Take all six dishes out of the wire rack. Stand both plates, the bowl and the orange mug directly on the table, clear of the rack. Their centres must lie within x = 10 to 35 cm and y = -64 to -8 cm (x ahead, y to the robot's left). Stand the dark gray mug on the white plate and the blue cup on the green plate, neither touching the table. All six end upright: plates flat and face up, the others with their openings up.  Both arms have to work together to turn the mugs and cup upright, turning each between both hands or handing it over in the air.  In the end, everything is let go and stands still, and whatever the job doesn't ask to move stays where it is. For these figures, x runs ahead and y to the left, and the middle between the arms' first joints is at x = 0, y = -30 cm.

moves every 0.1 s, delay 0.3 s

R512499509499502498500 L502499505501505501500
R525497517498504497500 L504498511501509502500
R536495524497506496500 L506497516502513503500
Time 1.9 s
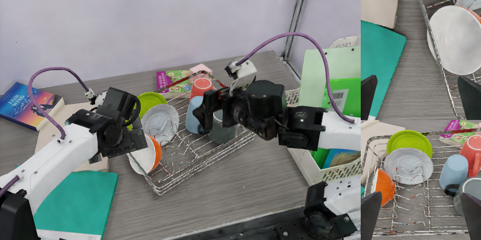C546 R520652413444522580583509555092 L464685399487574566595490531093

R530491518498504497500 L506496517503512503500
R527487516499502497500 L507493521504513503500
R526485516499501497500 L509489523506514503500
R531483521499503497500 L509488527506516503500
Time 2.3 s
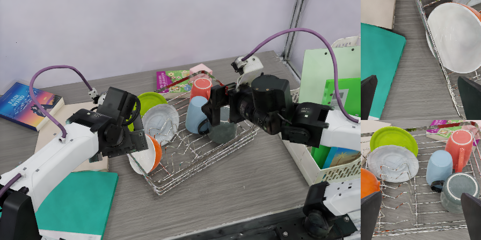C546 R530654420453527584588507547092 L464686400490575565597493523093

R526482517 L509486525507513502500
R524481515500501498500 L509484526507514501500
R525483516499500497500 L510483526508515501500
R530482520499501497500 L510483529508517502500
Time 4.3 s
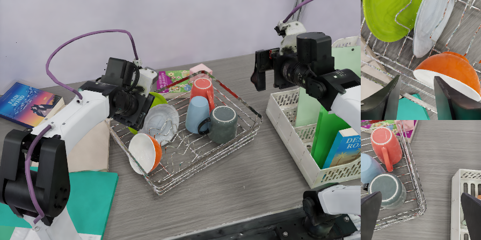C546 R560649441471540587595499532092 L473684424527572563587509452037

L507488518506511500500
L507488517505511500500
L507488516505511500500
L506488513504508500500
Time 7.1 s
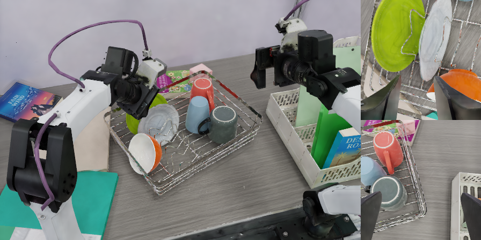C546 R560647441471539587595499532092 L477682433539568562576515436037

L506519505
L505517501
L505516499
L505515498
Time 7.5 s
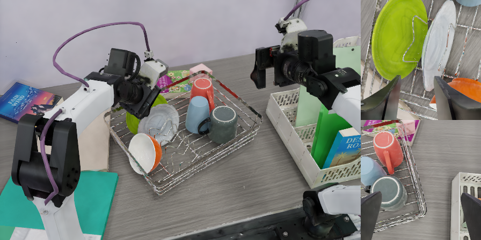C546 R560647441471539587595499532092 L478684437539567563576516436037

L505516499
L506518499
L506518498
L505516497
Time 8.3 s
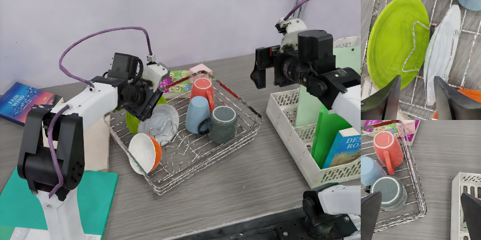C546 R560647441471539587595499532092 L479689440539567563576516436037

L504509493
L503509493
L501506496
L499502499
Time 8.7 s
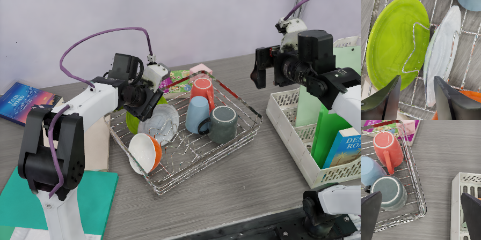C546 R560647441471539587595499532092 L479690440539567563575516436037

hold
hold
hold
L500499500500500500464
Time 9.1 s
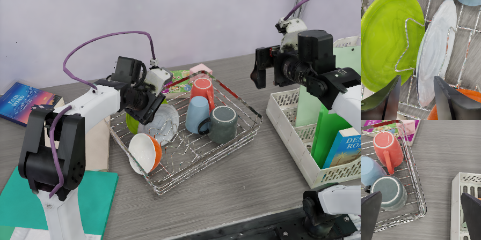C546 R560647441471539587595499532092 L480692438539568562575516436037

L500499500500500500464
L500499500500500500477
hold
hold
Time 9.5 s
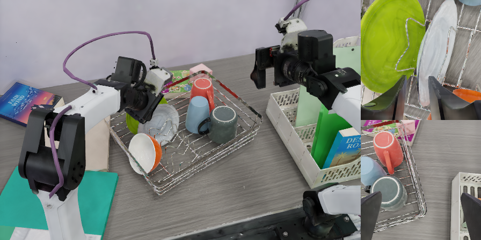C546 R560647441471539587595499532092 L480692438539569562575516436002

hold
L498491502
L497483503
L495467505502500498499
L492453507504499495499
L492441508506499493499
L491434508508499490499
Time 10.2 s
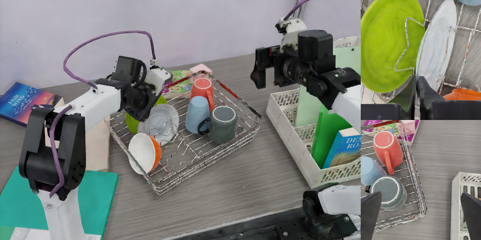C546 R560647441471539587595499532092 L480691438538569561575516436002

L490428508509499489499
L490425508510499489499
L495429502509497488499
L502436495507496487499
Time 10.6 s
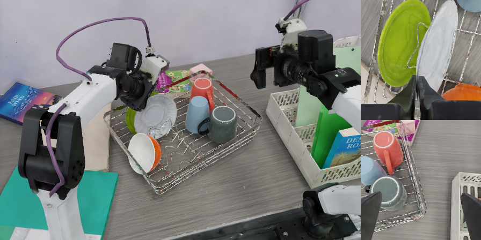C546 R560647441471539587595499532092 L477680441540567563576514437002

L518456482501493484499
L530468474498490481499
L527474477499491484499
L532481474498490483499
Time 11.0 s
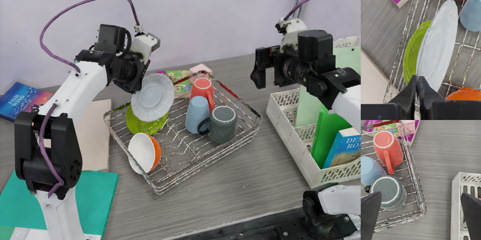C546 R560647441471539587595499532092 L476668444541561568580511441002

L532485476498487483499
L526487481499487484499
L530486480499486483499
L532483482500485482499
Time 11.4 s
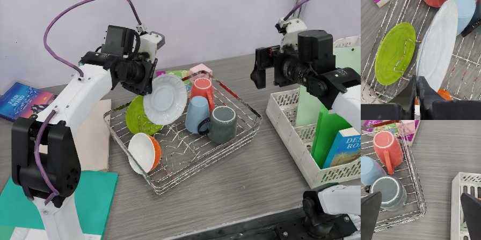C546 R560647441471539587595499532092 L486667436543560567586495449002

L526481485501486483499
L530481483501485482499
L531481483500484481499
L526481486501485483499
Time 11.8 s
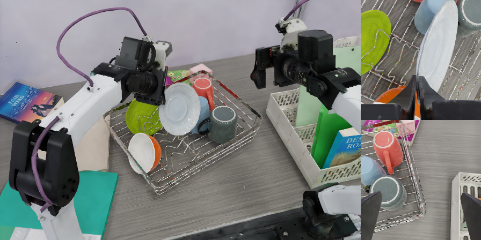C546 R560647441471539587595499532092 L495669430543561567589483458002

L530482484500485481499
L531483484500483480499
L526482486500485482499
L529483484500484481499
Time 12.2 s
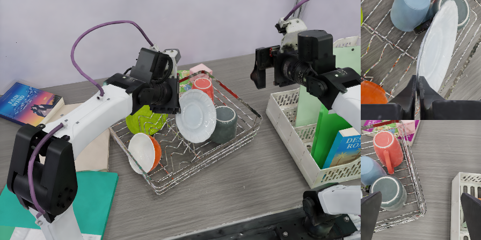C546 R560647441471539587595499532092 L506671423542560568591469471002

L530482485500483480499
L525483488501484482499
L529485485500484481499
L530486486499483479499
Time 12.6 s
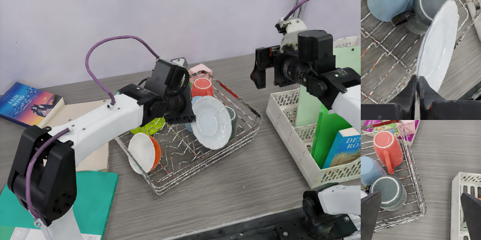C546 R560647441471539587595499532092 L514673417541560569590459483002

L525486489500484481499
L528489487499484480499
L529492487498483480499
L527493490498484481499
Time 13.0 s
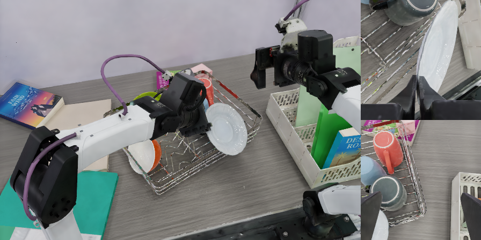C546 R560647441471539587595499532092 L524675411539559570585448496002

L529499488497484481499
L530506489496483481499
L527510491496483483499
L529515489496483484499
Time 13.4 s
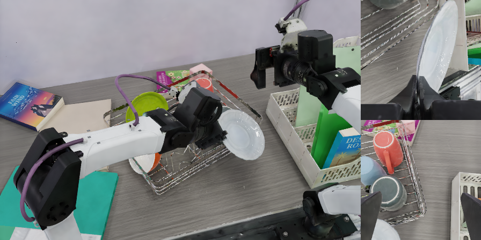C546 R560647441471539587595499532092 L533675404540557572577437508002

L529515490496483483499
L528513491497483482499
L528516490496483482499
L528517490496483482499
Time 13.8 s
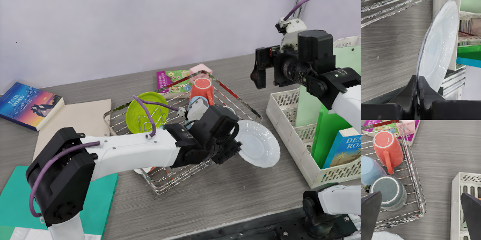C546 R560647441471539587595499532092 L543681398538557573566428522002

L528516491497483482499
L525522492497484483499
L522525493498485484499
L515521498499487487499
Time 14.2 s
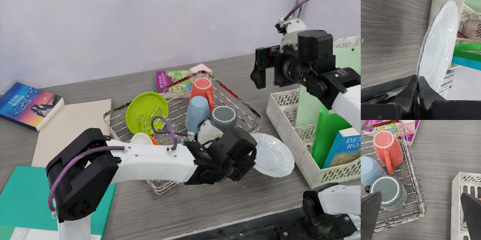C546 R560647441471539587595499532092 L551689393536558573555423533002

L510524501500489489499
L507525504502491491499
L504520506503493492499
L502521505503494494499
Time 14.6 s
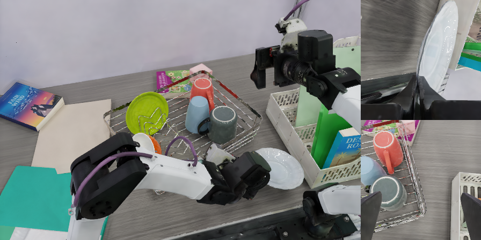C546 R560647441471539587595499532092 L558699389535558573544421542002

L502516505503496495499
L503512505504496495499
L502511505504497496499
L500509504504497497499
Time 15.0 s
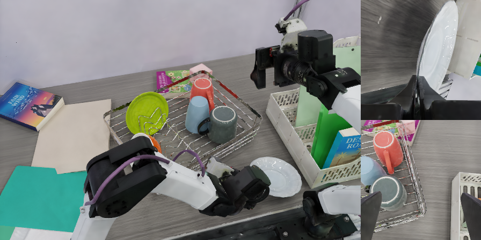C546 R560647441471539587595499532092 L559710389533558574539420545002

L500504504503497497499
L500501504503497497499
L500501504503497497499
L499503504503497498499
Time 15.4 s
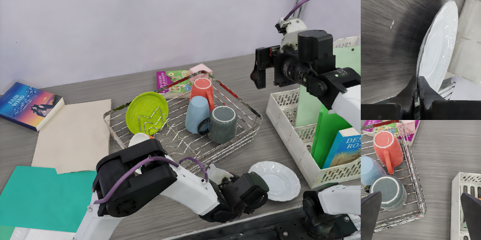C546 R560647441471539587595499532092 L559715389534557575538419545002

L498505503503497498499
L498505503503497499499
L498504503503497499499
L497503503503498499499
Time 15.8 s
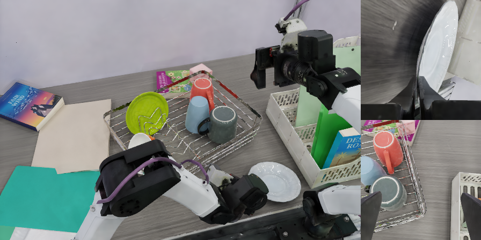C546 R560647441471539587595499532092 L560716389535557575537419545002

L497503502502498500499
L496502502
L496502501
L496502502
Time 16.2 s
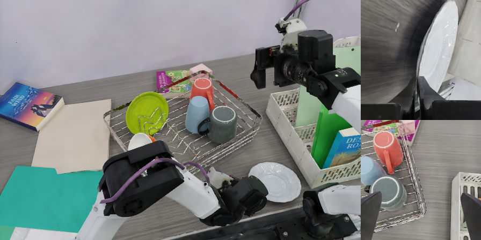C546 R560647441471539587595499532092 L560717390535555576535417544002

L496502502
L496502501
L496502501
L497501500
L498501500
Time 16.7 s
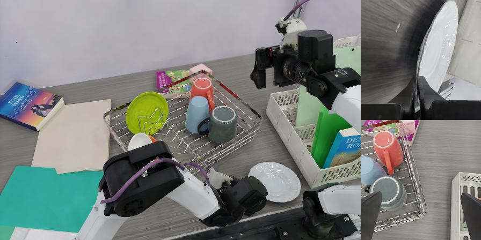C546 R560647441471539587595499532092 L560717390535555576535417544002

hold
hold
hold
hold
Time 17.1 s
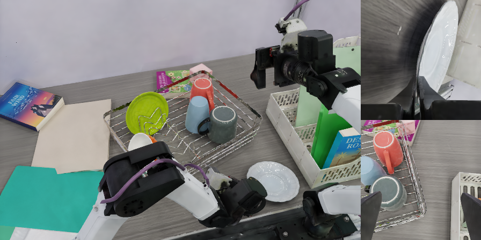C546 R560647441471539587595499532092 L559718390534554577535417543002

L500501500500500500519
L500501500500500500519
L500501500500500500517
hold
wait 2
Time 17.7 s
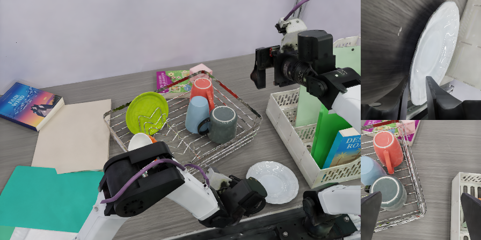C546 R560647441471539587595499532092 L559718390533554577535417543020

hold
L491498492
L482497485
L479483483
L482464484
L489441491
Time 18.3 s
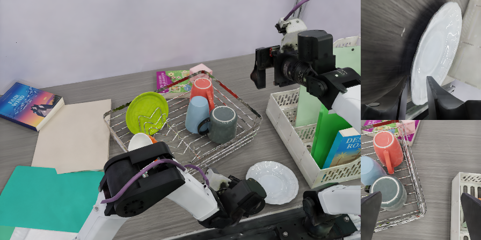C546 R560647441471539587595499532092 L558719389533554577535417544020

L495422497
L494417502501501500500
L494418505502502502500
L483434511503506508500
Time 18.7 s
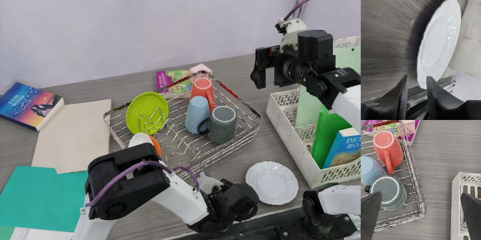C546 R560647441471539587595499532092 L552710384533555577536417544020

L472451516504509513500
L462468523505513517500
L459475526506516519500
L469480518506516515500
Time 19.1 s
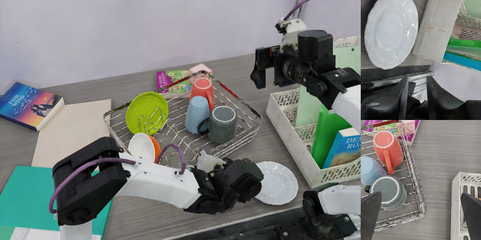C546 R560647441471539587595499532092 L551689386535552578537416540020

L469484514506518516500
L468488513506519516500
L470490511505518515500
L466487516507518515500
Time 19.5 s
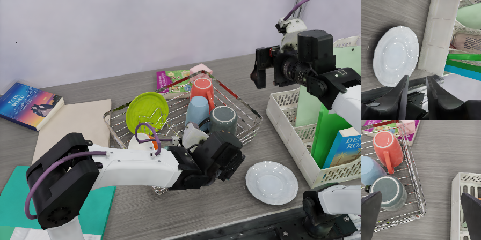C546 R560647441471539587595499532092 L540684396534553578552420532020

L466485516507520515500
L472486512506519513500
L469485514507519514517
L469483514508520514517
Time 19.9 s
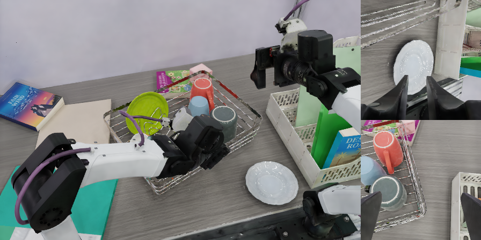C546 R560647441471539587595499532092 L531684401536555576566428521020

L473481512507519512512
L470477516509519512500
L471473518510521512500
L477470516510520510500
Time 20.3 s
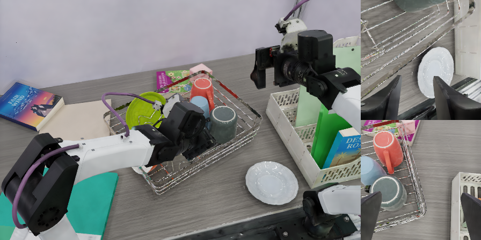C546 R560647441471539587595499532092 L520685408536557573578438510036

L474467519511520510500
L473468519511521511500
L477471516510519510500
L473472519510520511500
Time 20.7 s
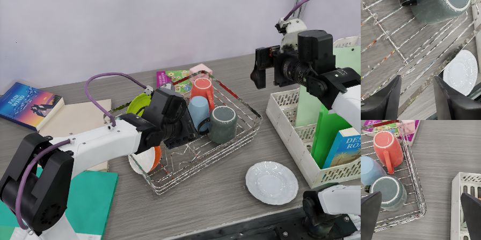C546 R560647441471539587595499532092 L511685413537559571585448499036

L473475519510521513500
L477479517508520511500
L473482520508519512500
L472486519508521514500
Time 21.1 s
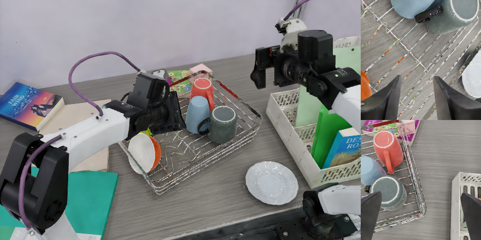C546 R560647441471539587595499532092 L502680419540559571590459484036

L476486516507519512500
L473483519508520512500
L472482520508521513500
L476483518508519511500
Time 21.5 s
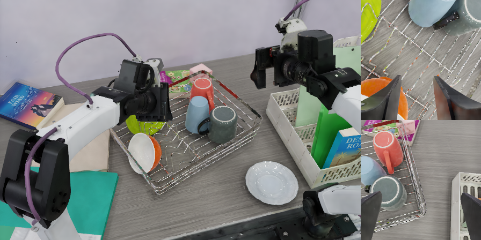C546 R560647441471539587595499532092 L492678426541560569591472470036

L473484519508519512500
L473485518508521513500
L478484516507519511500
L475486519508519511500
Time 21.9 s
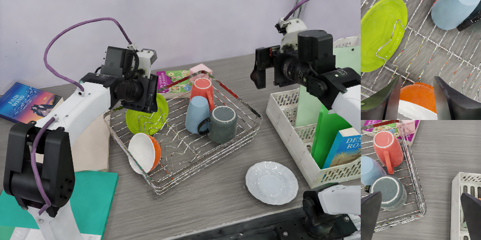C546 R560647441471539587595499532092 L481676433541562567589488457036

L478489516507518510500
L481490516506518509500
L487495515505515506500
L495499511504512503500
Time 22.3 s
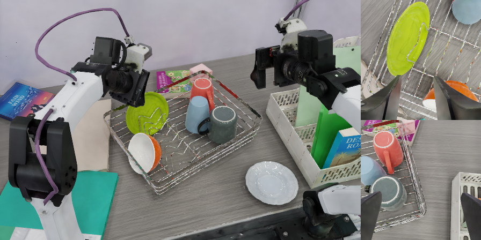C546 R560647441471539587595499532092 L473675439542564565583502445036

L501501508504510500500
L503499507503508499500
L503498508504507498500
L503497509504506498500
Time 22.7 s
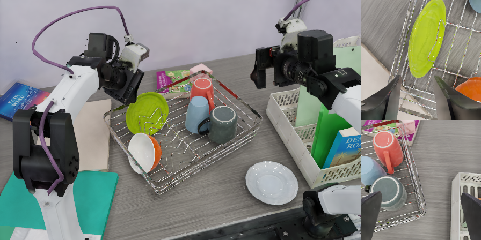C546 R560647441471539587595499532092 L468678443542566563578509439036

L503496510505506497500
L502497510504505497500
L502496510504505497500
L502495507504505497500
